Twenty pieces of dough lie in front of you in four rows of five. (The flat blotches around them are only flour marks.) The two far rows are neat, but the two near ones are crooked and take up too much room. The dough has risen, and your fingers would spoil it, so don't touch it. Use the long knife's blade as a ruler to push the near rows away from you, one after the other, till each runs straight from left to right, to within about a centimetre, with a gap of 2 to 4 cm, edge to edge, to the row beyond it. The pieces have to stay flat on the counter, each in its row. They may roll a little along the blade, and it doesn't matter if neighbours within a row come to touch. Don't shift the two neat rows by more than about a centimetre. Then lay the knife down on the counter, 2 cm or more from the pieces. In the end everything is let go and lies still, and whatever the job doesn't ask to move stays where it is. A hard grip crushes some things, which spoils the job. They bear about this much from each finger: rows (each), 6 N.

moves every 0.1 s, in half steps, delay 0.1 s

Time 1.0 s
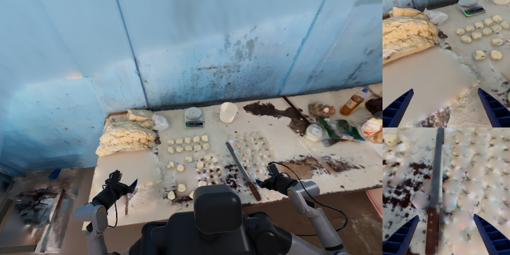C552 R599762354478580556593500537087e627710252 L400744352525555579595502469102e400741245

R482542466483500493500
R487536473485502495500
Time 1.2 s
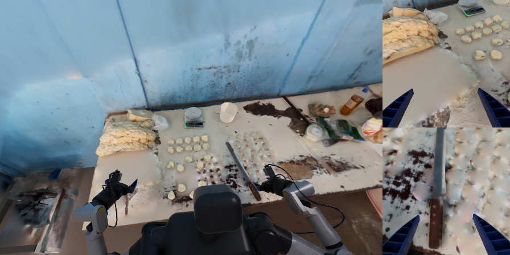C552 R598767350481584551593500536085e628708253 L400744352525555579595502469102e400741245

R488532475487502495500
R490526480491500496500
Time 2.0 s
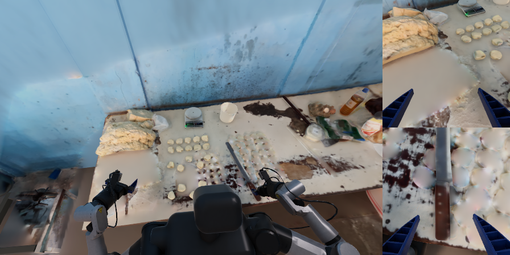C552 R595775344486590541594499534085e629705256 L400744352525555579595502469102e400741245

R496510491
R497510493496500499500
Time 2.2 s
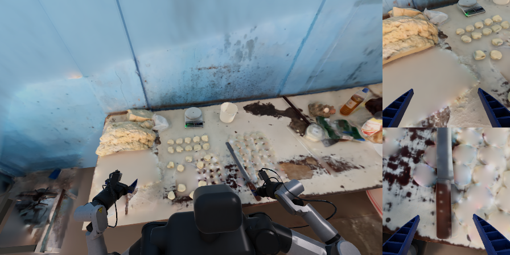C552 R595776343486591540594499534085e629705257 L400744352525555579595502469102e400741245

R497506495
hold
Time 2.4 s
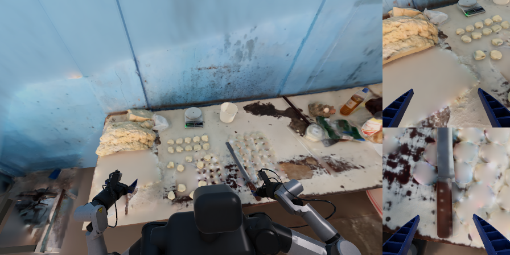C552 R594776343486591539594500534085e630704257 L400744352525555579595502469102e400741245

hold
hold
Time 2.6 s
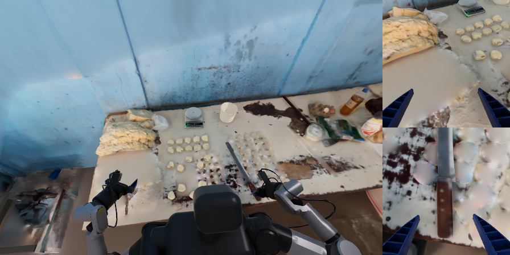C552 R594776343486591539594500534085e630704257 L400744352525555579595502469102e400741245

hold
R497514506500500500483
R494528511500500500483
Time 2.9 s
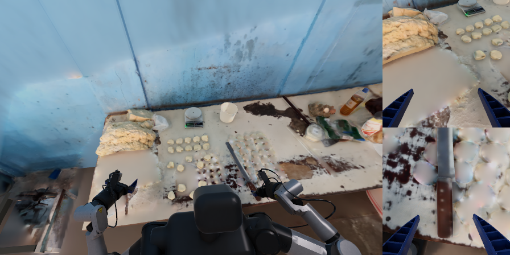C552 R594777343487591539594499534081e630704258 L400744352525555579595502469102e400741245

R491540515500500500484
R491542517500500500491
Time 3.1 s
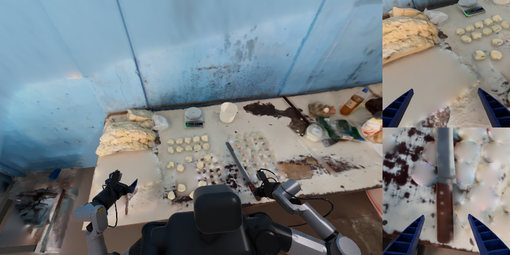C552 R593781345487591539594499534066e631704261 L400744352525555579595502469102e400741245

R491538513498500502495
R494526509
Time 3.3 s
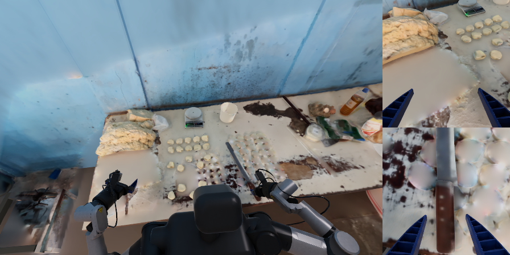C552 R593785346487591539594499534062e631704263 L400744352525555579595502469102e400741245

R496520509500500500495
R496518509500500500495
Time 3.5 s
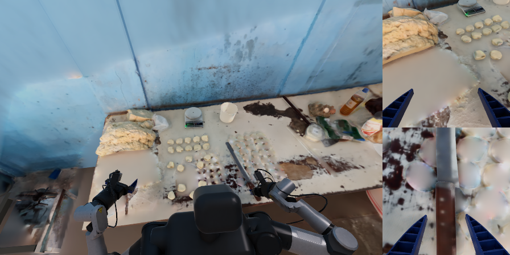C552 R592787347487591539594499534060e632704265 L400744352525555579595502469102e400741245

R497516507
R499512506
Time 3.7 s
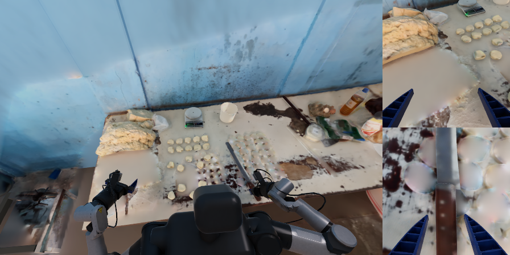C552 R592789348487591538594499534057e632705267 L400744352525555579595502469102e400741245

R499510506
R499508504
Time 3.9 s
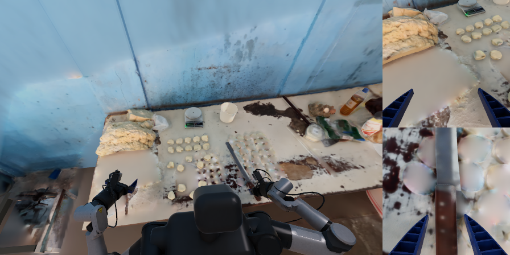C552 R592790348487591538594499534057e632705268 L400744352525555579595502469102e400741245

R499508504
R499510504
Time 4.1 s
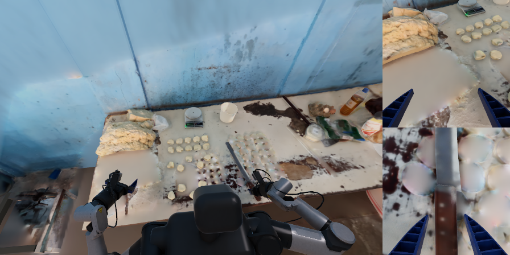C552 R592791349487591538594499534057e632705269 L400744352525555579595502469102e400741245

R499510506
R499506504
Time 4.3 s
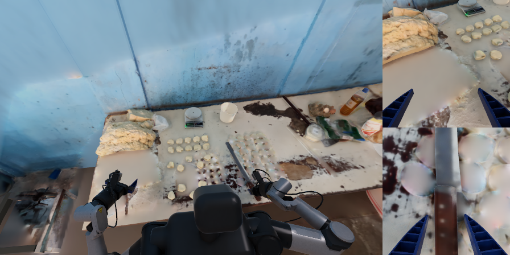C552 R591792349487591538594499534057e632705269 L400744352525555579595502469102e400741245

R500502502500500500460
R500500502500500500460
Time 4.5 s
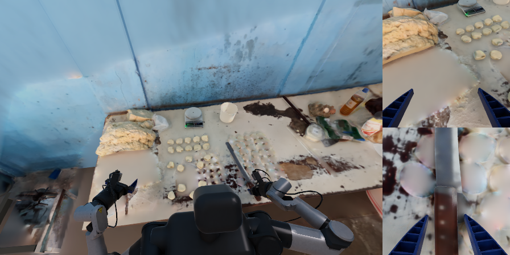C552 R591792349487591538594500534050e632705270 L400744352525555579595502469102e400741245

R500500502500500500460
R502500502500500500466
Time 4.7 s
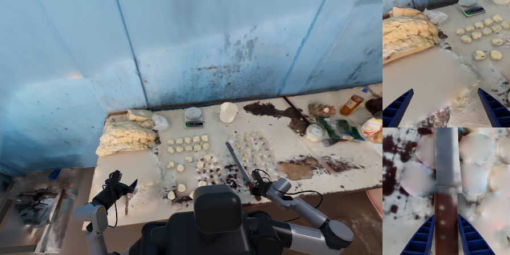C552 R591792349487591538594500534035e632705270 L400744352525555579595502469102e400741245

R502500500502500500466
R502500500502500500466
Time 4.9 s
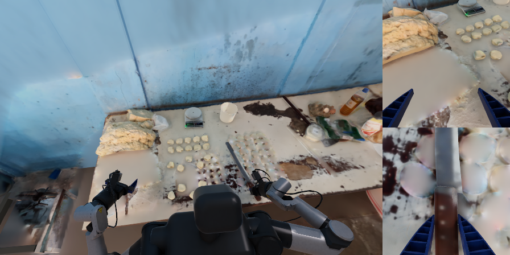C552 R591792349487591538594500534035e632705270 L400744352525555579595502469102e400741245

hold
hold
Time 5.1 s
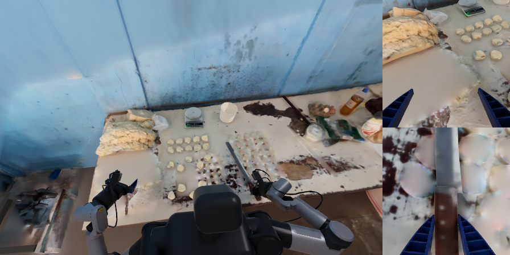C552 R591792349487591539594500534035e632706270 L400744352525555579595502469102e400741245

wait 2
R498486502
R495472503
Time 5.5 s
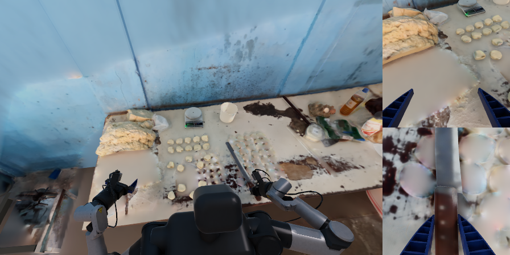C552 R591792349487591539594500534035e632705269 L400744352525555579595502469102e400741245

R486452508500496500490
R482438511500492500490
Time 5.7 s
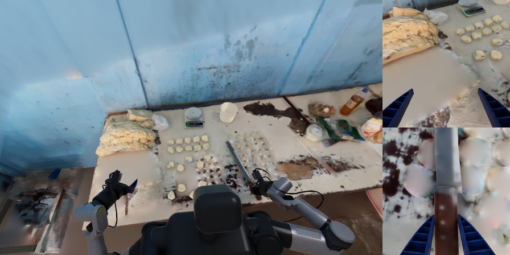C552 R591789349486592538594500534035e632704270 L400744352525555579595502469102e400741245

R469454523500480500490
R460476529500470500490
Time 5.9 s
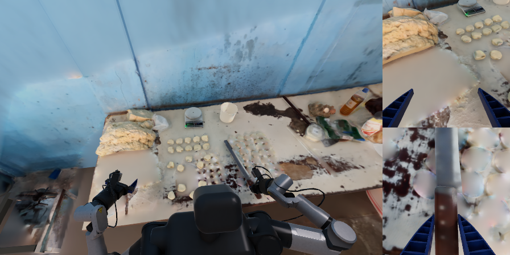C552 R588783350484592536592501538035e632702272 L400744352525555579595502469102e400741245

R455490530500466500490
R453496530498464502490
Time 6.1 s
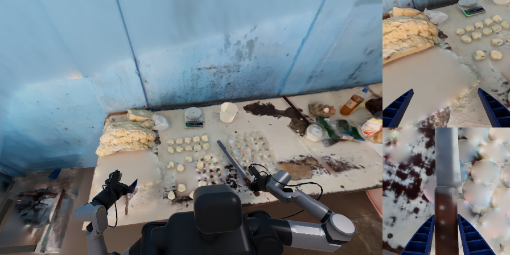C552 R583781353480592534587501549035e633698278 L400744352525555579595502469102e400741245

R453500530498464502490
R457498532498464500490
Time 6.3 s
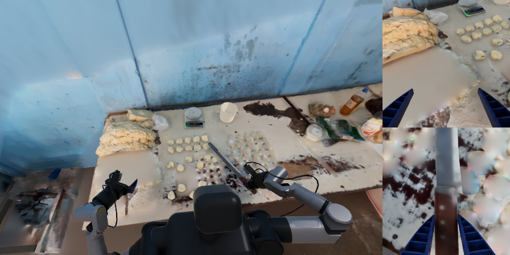C552 R577781356473592530579503561035e631690287 L400744352525555579595502469102e400741245

R460498529498464498490
R468506530497462493490e428428598
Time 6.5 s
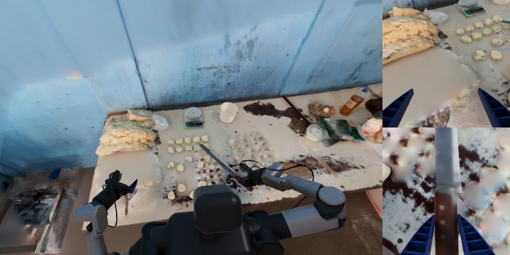C552 R572780359468591526571505571035e625676298 L400744352525555579595502469102e400741245

R456508526496464497490
R454504526496466501490
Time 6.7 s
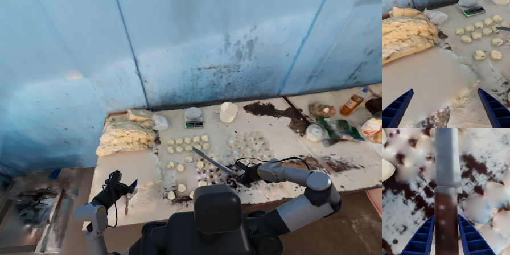C552 R567781362466592520560505580035e618670307 L400744352525555579595502469102e400741245

R454502526496464501490
R453502530498464502490
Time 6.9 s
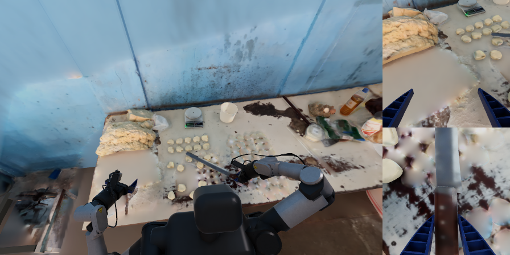C552 R563781364463592514548506587035e614670313 L400744352525555579595502469102e400741245

R452502529498464502490
R450502529496466501490
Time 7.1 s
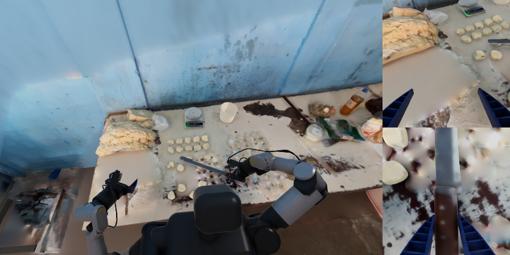C552 R558781367461592507535507593035e610672319 L400744352525555579595502469102e400741245

R452502527496466501490
R457500524498470502490
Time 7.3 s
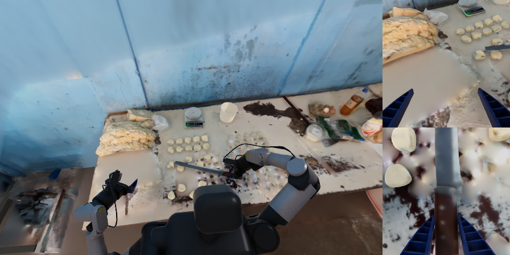C552 R553781369461592501523509597035e606674325 L400744352525555579595502469102e400741245

R470500519500480502490
R475500515500484502490
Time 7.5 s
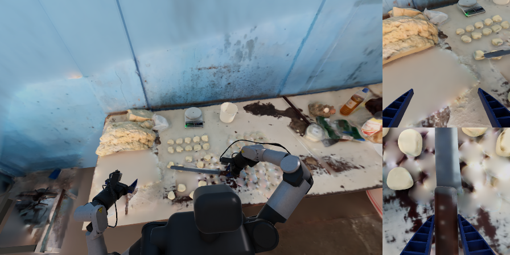C552 R549781371460592496513510599035e603676329 L400744352525555579595502469102e400741245

R477500514498484502490
R477500512498486502490
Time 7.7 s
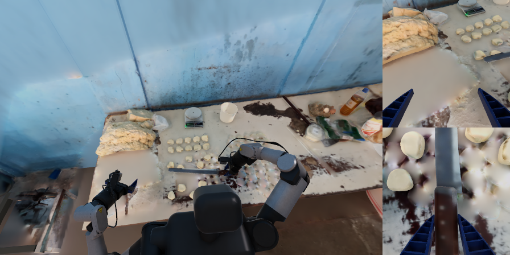C552 R546781373460591493506510599035e600677331 L400744352525555579595502469102e400741245

R484500511500490500490
R486500508500492500490
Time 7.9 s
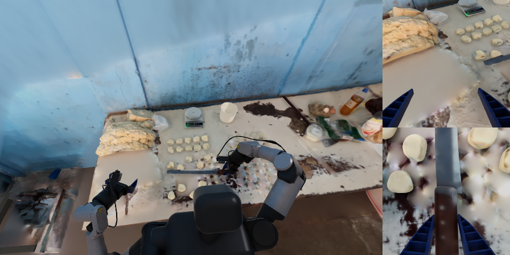C552 R544781374460591491502511599035e598678333 L400744352525555579595502469102e400741245

R489498506500494500490
R491498504500494500490
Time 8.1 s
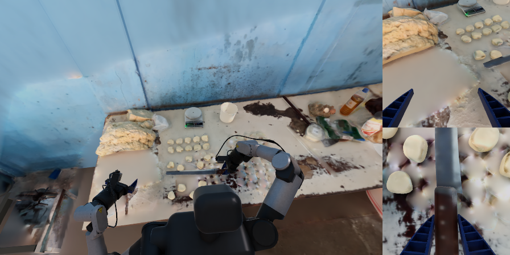C552 R543781375461591490499511599035e597679334 L400744352525555579595502469102e400741245

R489498504500492502490
R489500506498494502490
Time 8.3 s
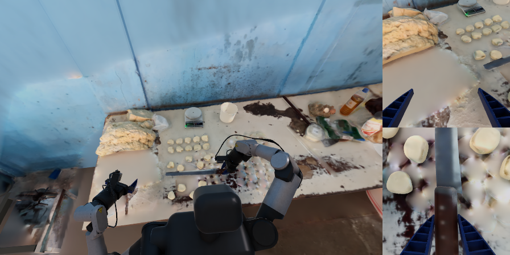C552 R543781375461591488496511599035e596679335 L400744352525555579595502469102e400741245

R489500506498494500490
R491498504
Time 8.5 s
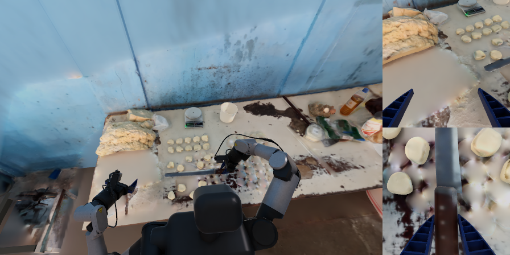C552 R542781375461591487494512599035e595680336 L400744352525555579595502469102e400741245

R495498503
hold
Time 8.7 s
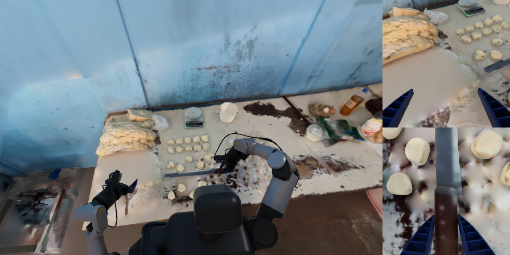C552 R541781376461591486493512599035e594681337 L400744352525555579595502469102e400741245

hold
hold
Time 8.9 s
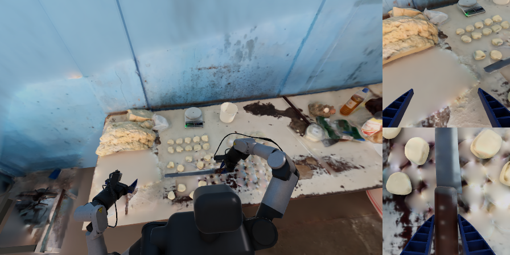C552 R541781376461591486493512599035e594681337 L400744352525555579595502469102e400741245

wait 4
R498510500
R498522502
R500538502
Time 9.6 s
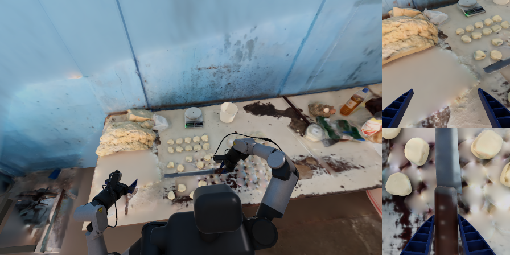C552 R541783376461591486492512599035e593682337 L400744352525555579595502469102e400741245

R500548502
R501540506
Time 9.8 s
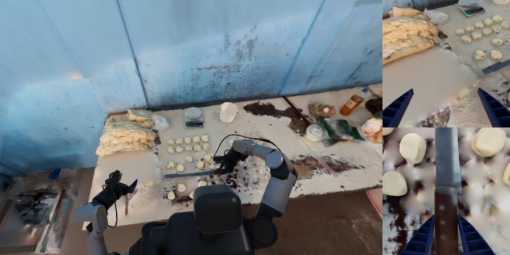C552 R541787376461591486492512599035e592684338 L400744352525555579595502469102e400741245

R499526514
R497512538
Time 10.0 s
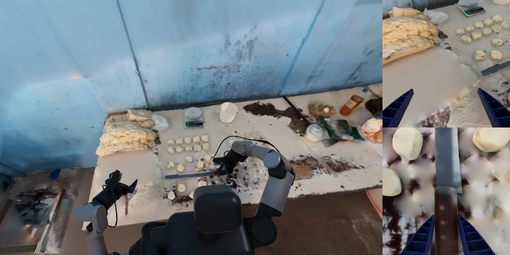C552 R540790377461591486492512599035e591687340 L400744352525555579595502469102e400741245

R496506552
R496502562
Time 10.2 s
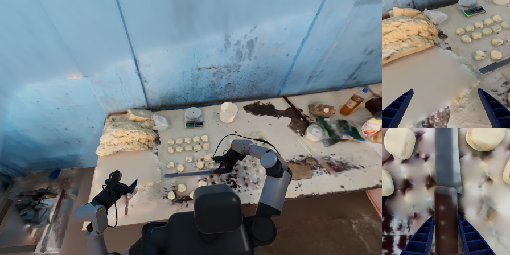C552 R540791381461591486492512599035e588690341 L400744352525555579595502469102e400741245

R497502558
R497502544
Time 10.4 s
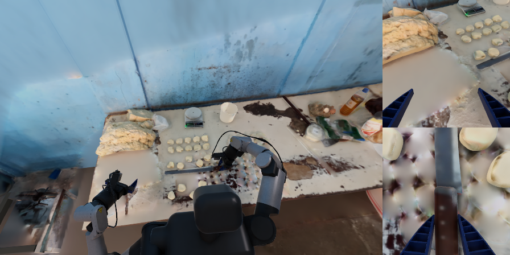C552 R540791387461591485492512599035e584693343 L400744352525555579595502469102e400741245

R497504536504502501490
R498502532506502501490e491524504
